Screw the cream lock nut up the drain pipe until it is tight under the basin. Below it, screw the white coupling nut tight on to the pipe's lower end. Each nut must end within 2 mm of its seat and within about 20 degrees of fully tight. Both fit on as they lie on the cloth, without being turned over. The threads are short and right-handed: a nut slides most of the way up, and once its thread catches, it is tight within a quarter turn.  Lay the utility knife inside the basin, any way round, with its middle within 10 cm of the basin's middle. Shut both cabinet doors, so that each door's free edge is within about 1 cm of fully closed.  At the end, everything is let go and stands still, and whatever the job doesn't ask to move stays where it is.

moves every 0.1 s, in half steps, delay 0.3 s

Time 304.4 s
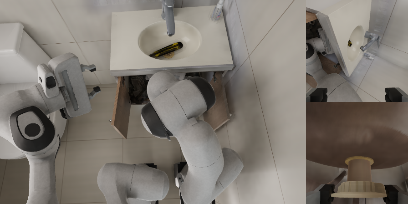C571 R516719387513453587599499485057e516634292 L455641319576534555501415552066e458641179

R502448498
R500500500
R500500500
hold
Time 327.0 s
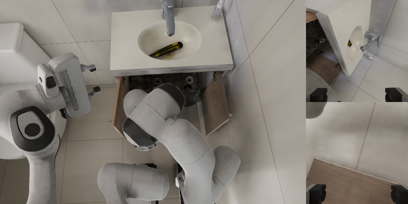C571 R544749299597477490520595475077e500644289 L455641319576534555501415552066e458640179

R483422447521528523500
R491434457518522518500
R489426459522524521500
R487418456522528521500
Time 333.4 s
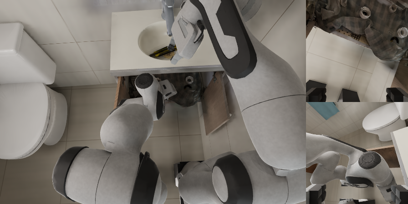C571 R512636335451574453495551586077e557609246 L504739331518598506590481540069e478609248

L516562538521498517500
L516564549523498517500
L514572556526496520500
L514556546521500517500
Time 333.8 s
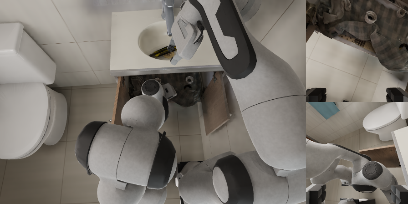C571 R512636335452574453495551586077e557609246 L504750334510599513589485543069e487612261

L512558556523498517500
L511554570525496516500
L513554579527494516500
L516542567524494513500
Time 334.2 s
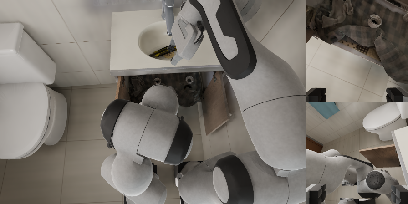C571 R512636335452574453495551586077e557609246 L504760338501598520589490544069e497618274

L520534564522494511500
L525520563523494509500
L523510563523496507500
L522502558523496507500
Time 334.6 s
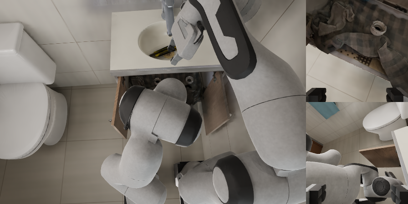C571 R512636335452574453495551586077e557609246 L503769345494596526588494546069e505626284

L519498551521496507500
L521494546519496506500
L521492542518498504500
L522490540518498504500
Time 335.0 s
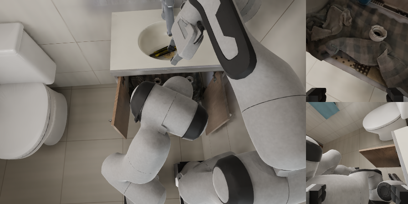C571 R512636335452574453495551586077e557609246 L504773351490595530587494549069e511632289

L520490539518498504500
L520488537518498504500
L522486531518500504500
L521482527516502502500
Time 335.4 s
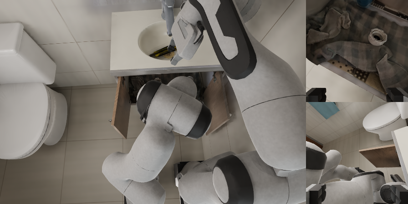C571 R512636335452574453495551586077e557609246 L504775354487594531586495550069e514635291

L519478523516502502500
L520476521514502501500
L520476519514502501500
L520476519514502501500
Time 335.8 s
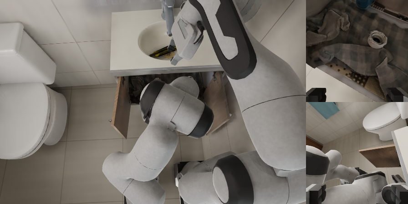C571 R512636335452574453495551586077e557609246 L504776356486594532586496550069e516637291

L517480514512500501500
L513486507508500500500
L505492503
hold
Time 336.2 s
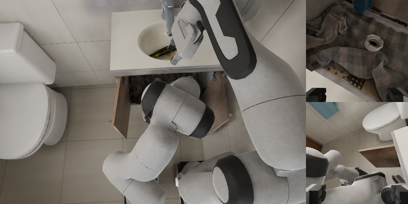C571 R512636335452574453495551586077e557609246 L506774358486592537587494550069e517637291

L496498499
L496500499
hold
hold
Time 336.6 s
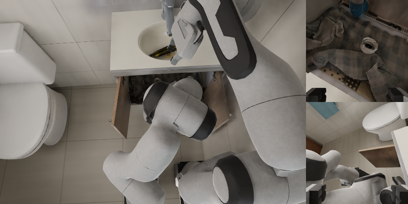C571 R512636335452574453495551586077e557609246 L507773359486591539586492550069e518637290

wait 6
L503508525503496503500
L506516555509492506500
L509524580515490507500
L510526572513490507500
L513530571510490508500
L510528566510490508500
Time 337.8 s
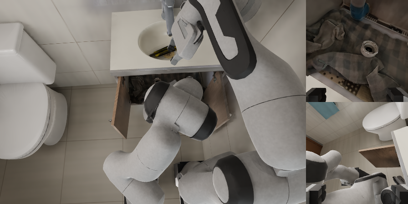C571 R512636335452574453495551586077e557609246 L506773361484590541586492551069e519639290

L511526562509490506500
L514522556507492506500
L511520550505492503500
L511516543505494503500
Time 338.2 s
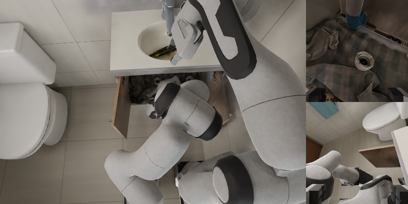C571 R512636335452574453495551586077e557609246 L507776371479586546584492554069e526647292

L510514537503494503500
L509514533502494502500
L510512529502494502500
L510510527502494500500
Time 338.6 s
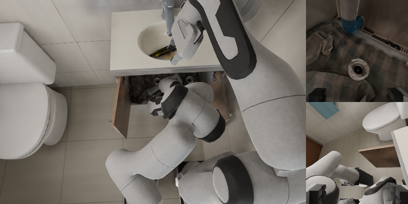C571 R512636335452574453495551586077e557609246 L507777376476584548583492555069e531652292

L510510527
L509508523
L508506518
L508504512
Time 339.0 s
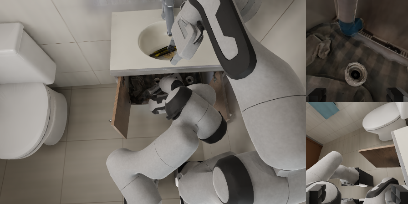C571 R512636335452574453495551586077e557609246 L508778379475583549582492557069e533655292

L508504510
L508504508
L508502508
L507502506
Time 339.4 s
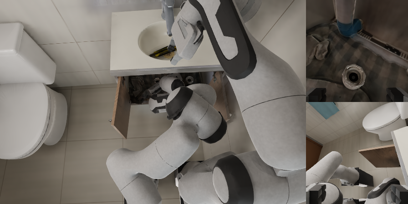C571 R512636335452574453495551586077e557609246 L508779381474583549581491557069e534657292

hold
hold
L496500499
L496500499
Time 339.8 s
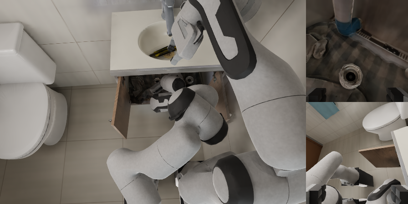C571 R512636335452574453495551586077e557609246 L509779382474583549581491558069e535658291

hold
hold
hold
L493508503500498502500
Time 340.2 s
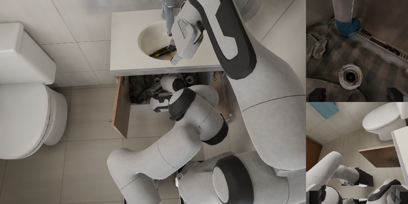C571 R512636335452574453495551586077e557609246 L509780382474583548581492558069e536659291

L488516508497496503500
L478532518492492506500
L475544527492488508500
L482538525494490507500
L486542526499492506500
L489542522499492504500
L487540520499492504500
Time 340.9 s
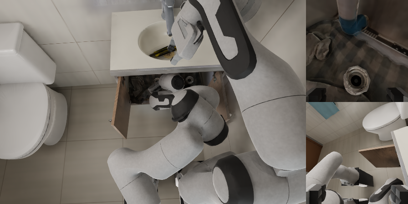C571 R512636335452574453495551586077e557609246 L505783383470585543579496561069e538662291

L488534518502494502500
L490530516502494502500
L493526515
L493524515
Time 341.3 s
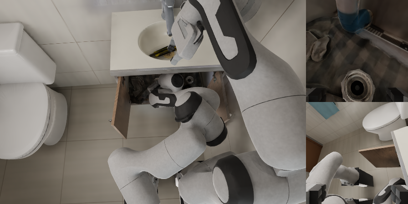C571 R512636335452574453495551586077e557609246 L503788386467585541578500563069e540669292

L491522514
L491522512
L490520510500494498500
L494516509500494498500
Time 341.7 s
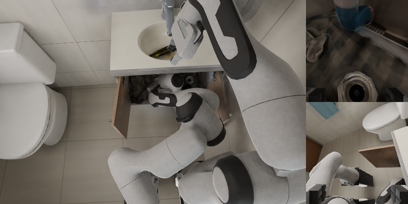C571 R512636335452574453495551586077e557609246 L503792387466585540577501563069e541674293

L496512507500494498500
L499508506
L497506503
L495506503
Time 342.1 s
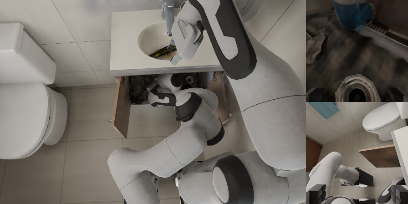C571 R512636335452574453495551586077e557609246 L502793388466585540577501564069e541675293

L495506503
L495504503
L497504503
hold
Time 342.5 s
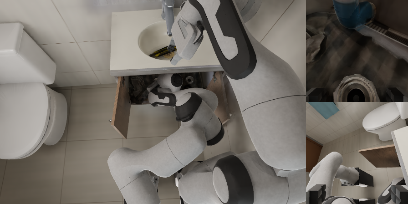C571 R512636335452574453495551586077e557609246 L502794388466585540577501564069e541676294

hold
hold
hold
hold
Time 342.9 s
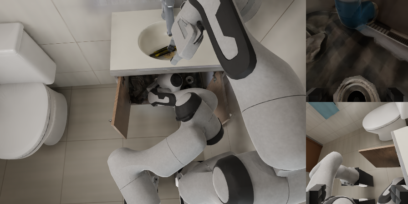C571 R512636335452574453495551586077e557609246 L501794389465585540575500566069e540677294

L500498498500502500495
L500498498500502500495
L500498498500500500495
L500498498500500500490
L500498498500500498490
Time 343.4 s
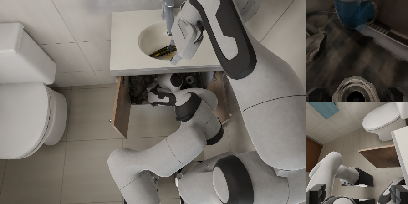C571 R512636335452574453495551586077e557609246 L501794389465585540576500565064e540677294

L500498498500500498490
L500498498500500498490
L502498498500500498495
L504498499500502498490
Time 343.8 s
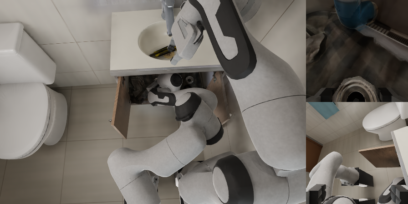C571 R512636335452574453495551586077e557609246 L501794389465585540576501565048e540677294

L504498499500502500495
L502498498502502500495
L502486498502502500495
L500474498502500500505
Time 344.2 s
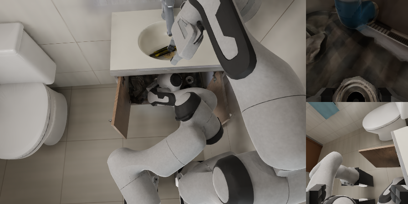C571 R512636335452574453495551586077e557609246 L501795389465585539576500566047e540677294

L501452494
L502432490503500505500
L510422474508500510500
Re500500500 L510440472506500510500e535470444
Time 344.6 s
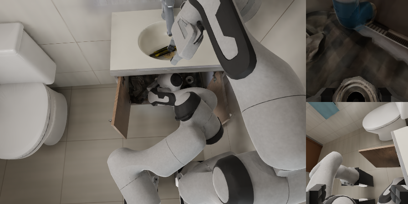C571 R512636335452574453495551586077e557609246 L502793389466585540576499565047e540675293

Re500500500 L509462469504500509500e528478457
Re500500500 L501482478503498507500e513486476
Re500500500 L491488486e505490489
Re500500500 L485488493e501490494
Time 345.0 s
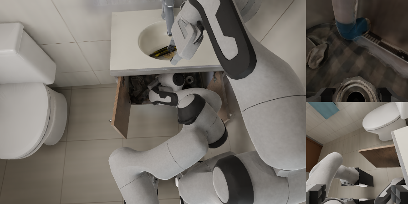C571 R512636335452574453495551586077e557609246 L504785388465583543576499565047e542671290

Re500500500 L487486495e498490498
Re500500500 L493488496e497488497
L510474484507500506500
L514478485507500506500
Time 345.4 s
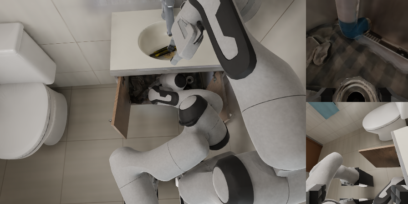C571 R512636335452574453495551586077e557609246 L504785387463582543576500565047e543669288

L513484487505502505500
L510494490
L503500497
hold
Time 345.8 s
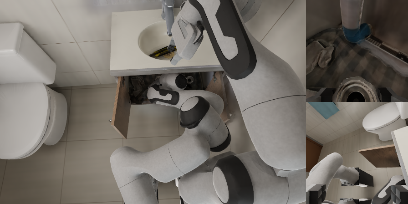C571 R512636335452574453495551586077e557609246 L504781385461581545576500565047e544668287

L497502503
hold
L502502502
L502504502
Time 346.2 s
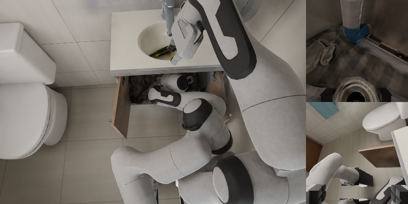C571 R512636335452574453495551586077e557609246 L505781384461580545576500565047e545668285

hold
hold
hold
hold
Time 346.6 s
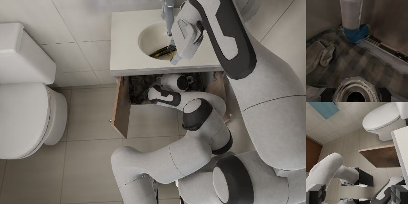C571 R512636335452574453495551586077e557609246 L504781384461580546576500565047e545668285

hold
hold
hold
hold
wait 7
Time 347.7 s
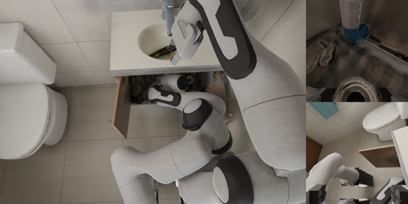C571 R512636335452574453495551586077e557609246 L505781385461580546576500565047e545668285

L497500477493500496500
L494502454485502493500
L490502424476506487500
L487498401469508483500
L487488393466512480500
L490478389464512478500
L492474388464514476500
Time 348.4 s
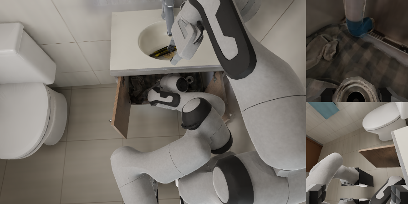C571 R512636335452574453495551586077e557609246 L504785378462583541577503564047e542664286

L495472386464514476500
L497470387467514474500
L497466387467516474500
L498462389469516475500
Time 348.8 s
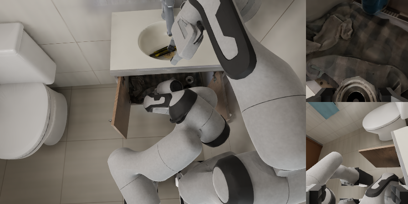C571 R512636335452574453495551586077e557609246 L502786365469591529579507561047e534653289

L499450393470516471500
L503438394470514469500
L504430400473514467500
L509400404476514460500
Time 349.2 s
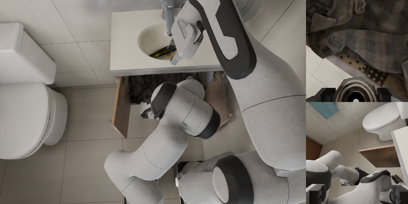C571 R512636335452574453495551586077e557609246 L500785350480597516582508556047e521642292

L513374405480514452500
L516344420487512448500
L506368446494510462500
L506358454500510463500
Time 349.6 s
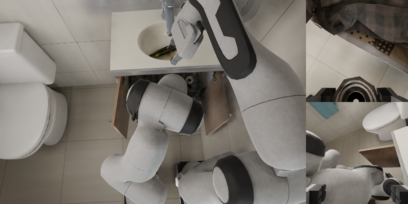C571 R512636335452574453495551586077e557609246 L502778335498600502585500552047e503628288

L515354460504508462500
L526340465506506456500
L527326471511504453500
L527318473515502452500
